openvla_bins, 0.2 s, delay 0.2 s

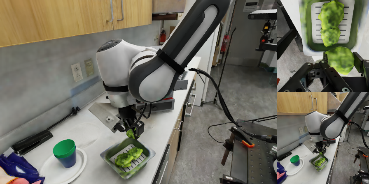R -23 159 556, 15 81 56, -67 -33 66, 50. Camera 545, -3 -88 -47

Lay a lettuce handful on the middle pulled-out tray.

131 99 129 128 114 112 144
